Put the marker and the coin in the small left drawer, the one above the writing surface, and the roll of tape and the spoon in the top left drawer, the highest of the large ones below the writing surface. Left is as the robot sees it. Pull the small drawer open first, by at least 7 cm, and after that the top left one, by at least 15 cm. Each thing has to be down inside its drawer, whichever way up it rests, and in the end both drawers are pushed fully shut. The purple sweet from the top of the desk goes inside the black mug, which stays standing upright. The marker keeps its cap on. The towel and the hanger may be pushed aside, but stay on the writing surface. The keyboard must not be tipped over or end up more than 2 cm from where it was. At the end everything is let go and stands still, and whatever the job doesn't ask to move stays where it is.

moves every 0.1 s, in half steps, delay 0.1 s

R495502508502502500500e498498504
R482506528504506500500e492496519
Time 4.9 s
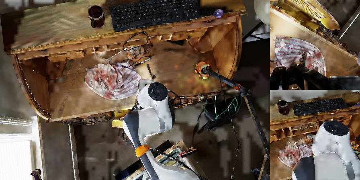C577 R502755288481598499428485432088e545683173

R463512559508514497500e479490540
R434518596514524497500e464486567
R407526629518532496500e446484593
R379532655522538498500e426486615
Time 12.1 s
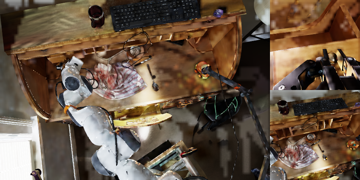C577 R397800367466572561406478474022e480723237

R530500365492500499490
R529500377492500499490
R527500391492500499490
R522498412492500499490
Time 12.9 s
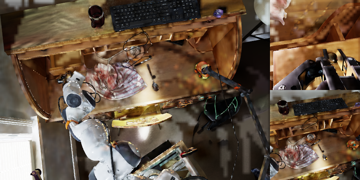C577 R400800346467573560406478475022e480709225

R513498465
R512498473
R512498477
R510498477
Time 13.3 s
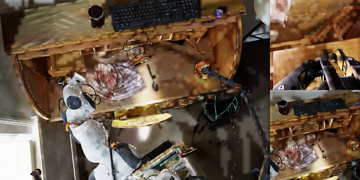C577 R401800345467573560406478475022e480708223

R510498481
R509498485
R507498491
R508498495
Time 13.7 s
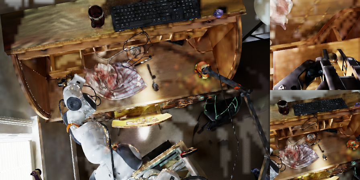C577 R401800343467573559406478475022e481707223

R508498495
R508498495498500500517
R508498495498500500517
R508498495498500500517
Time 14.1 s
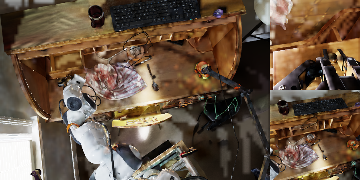C577 R402800343467574559406478475030e481707222

R501496494498498500508
R491496493
R490498495
R490500497
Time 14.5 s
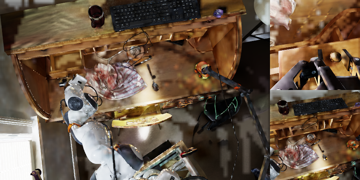C577 R403799342467574559406478476039e482706222

R492502499
R494502501
R496500502
R498500504
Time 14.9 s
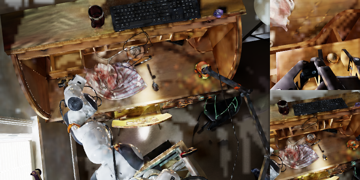C577 R402799342467574558406477475039e483706222

R505486492
R512470479
R524462450498500496500
R535462423493500495500
R544496386483502489500
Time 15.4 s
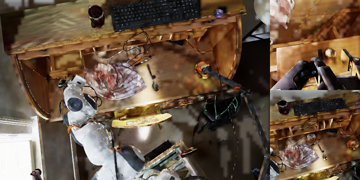C577 R403796340467574558406478474039e484703220

R548528359473502486500
R552560339466502483500
R553576331462502483500
R555584328462504481500
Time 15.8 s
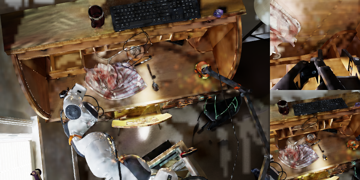C577 R408800321473583548404483476039e489696212

R557584330462504481500
R554594341466504483500
R549602349471504485500
R543624372479504488504
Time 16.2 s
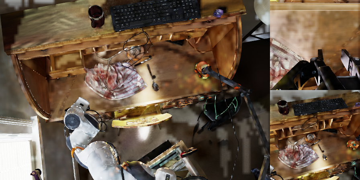C577 R416817294484594529403490479039e492692207

R535640391485506489500
R524660426497508494509
R512676457508508499506
R505676486516508503509
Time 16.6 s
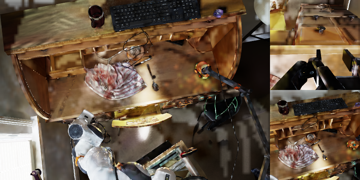C577 R421834279489597523402494479046e488695206

R501670506520508502500
R495632516520508502505
R490598523518506504500
R485554529514506505500
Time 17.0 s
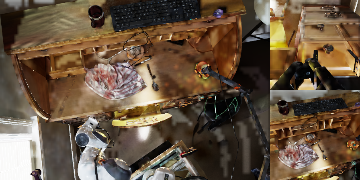C577 R423857274490595529402496479054e473706208

R483524532510506505500
R485506531508506505500
R486500527508506505500
R490500525508506503500
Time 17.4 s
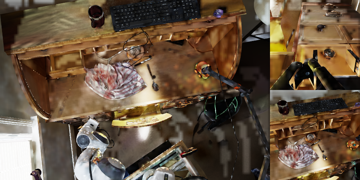C577 R422862275490595531402496479055e468711208

R494502525508506503500
R494504519506504501500
R495506512
R497506506
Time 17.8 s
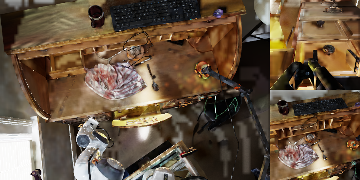C577 R422861278489594533402495481055e467712207

R498502502
hold
hold
hold
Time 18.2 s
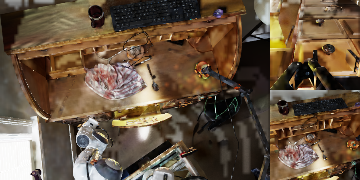C577 R421862278489593534402495481055e466714207

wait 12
R499518510
R494538523
R491562537
R484584550
R482590550
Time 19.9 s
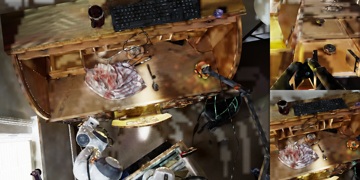C577 R421864280489594534402495483055e465716209

R482588544
R483566532502494502500
R482546520502494502500
R485530513502494502500
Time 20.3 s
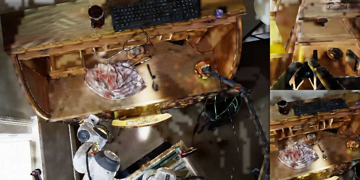C577 R420873285490594534401495484055e462723214

R487520509502494502500
R489518507502494502500
R491518507
R495518507
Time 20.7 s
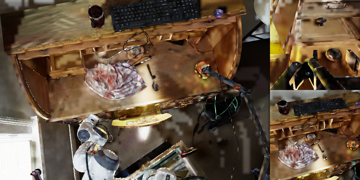C577 R419874285489593534401495484055e462725215

R497514506
R499508506
hold
hold
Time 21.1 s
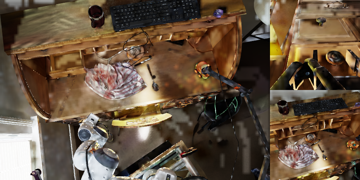C577 R419877286489593534402495482055e461727216

R500496498
R500496496
R502496496
R502496496
R502496498
R502496498
R502496498
R502496498
R502496498
R502496498
R502496498
R502496498
R502496498
R504498498
R504498496
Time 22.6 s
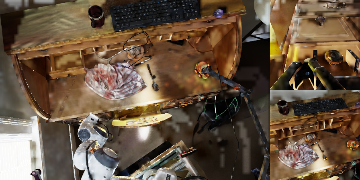C577 R418876287488593534402494481055e461727216

R504500496
R504500498500500498460
R502500498500500498460
R502500498500500498460
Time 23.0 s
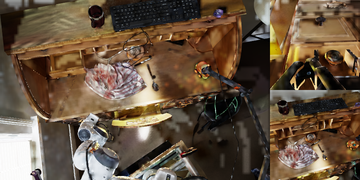C577 R418876286488593534402494481046e461727216

R502500500500500498460
R508502501500502498468
R508502503500502498468
R508502501500502498468
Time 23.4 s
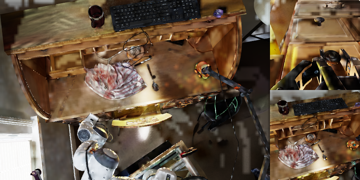C577 R418876286488593534402494481032e461727215

R508502501
R508502501
R508502501
R508502501
R512502481
R517502460
R523502420
R530502381
R535500352
R538500338
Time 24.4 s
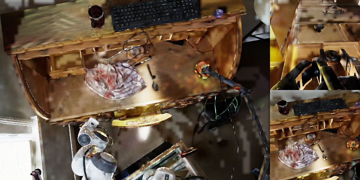C577 R419876278488593535402495481032e459726210

R540500334
R538500336
R538500340
R538500344
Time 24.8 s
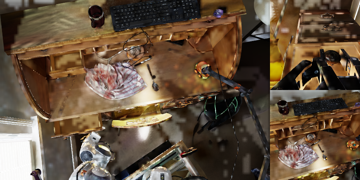C577 R423876255488593535402495481032e457723194

R537500350
R536500356
R532500383
R526500409
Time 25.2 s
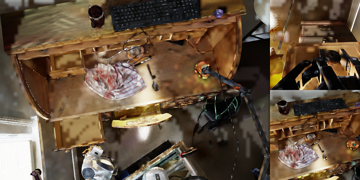C577 R427876234489593535402495481032e458721179

R521500446
R516500473
R513500489
R512500495
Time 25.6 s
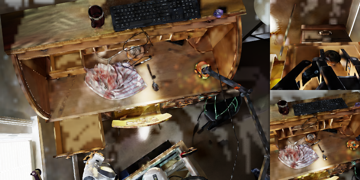C577 R428876226489593535402495481032e459720171

R512500495
R512500495
R512500495
R512500495
R512500495498502500517
R512500495498502500517
R512500495498502500517
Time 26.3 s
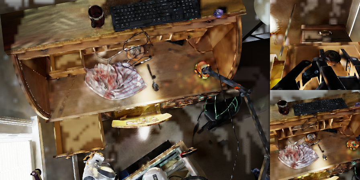C577 R429876226489593535402496481040e459720171

R505500493498502502509
R494498497
R492498501
R492498503
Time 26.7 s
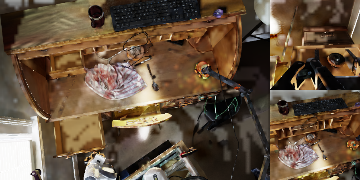C577 R431876224490594534402496482050e460720172

R492498505
R494500503
R496500502
R496502500
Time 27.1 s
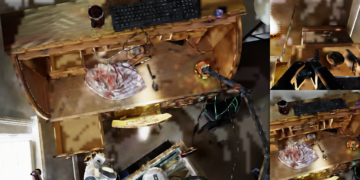C577 R430876225489593534402495482050e460719173

R498482498
R498462496
R499412490
R507370483
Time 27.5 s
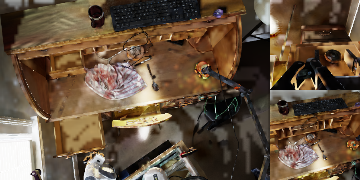C577 R429872226487593535402494481050e464715170

R513340485
R517330482494498497500
R520348516490496495500
R521372550486494495500
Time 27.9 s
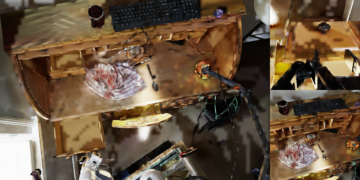C577 R427848228487592537402494480050e478702165

R517396597485490493500
R509410630486488495500
R503416646486486495500
R491416651486486497500
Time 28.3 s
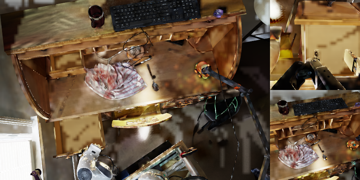C577 R430836243488594533403496477050e489692171

R488412658488484497500
R488410662490484499500
R502414664494484499500
R519418665496484498500
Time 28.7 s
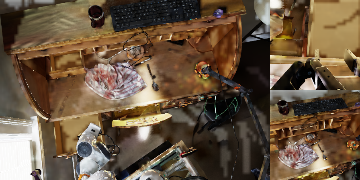C577 R432825267487596527404496471050e495688186

R538426661500484498500
R554434658502484498500
R573444650504486498500
R587452643506488497500
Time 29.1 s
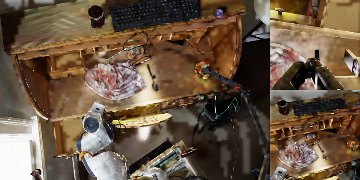C577 R442814294485595526407495463050e501686198

R596458636506488497500
R600462634506488499500
R602466634508490499500
R604468633508490499500
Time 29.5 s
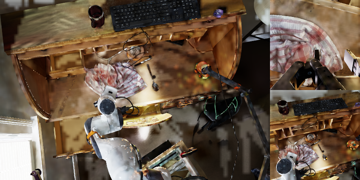C577 R459809315483594529409496459050e505687205

R608478633510490499500
R612488635510490499500
R620502634512492497500
R624512632514492497500
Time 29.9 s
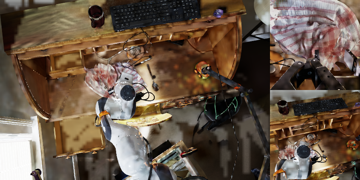C577 R476804331479592533411496455050e507688211

R626524627514492499504
R626532625514492501500
R617538616514492501505
R608542607514494501500
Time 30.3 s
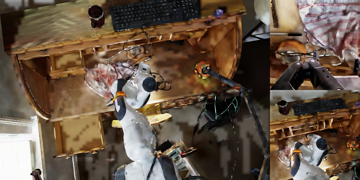C577 R500805349475587542412498452054e509692222

R576538584510494501500
R548534566506494499500
R518526547
R499520534
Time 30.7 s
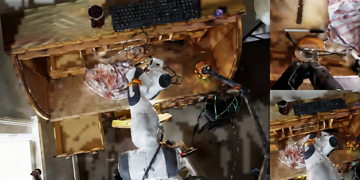C577 R513808357473585546413499451055e511696229

R490518525
R490516519
R493516517
R495516514
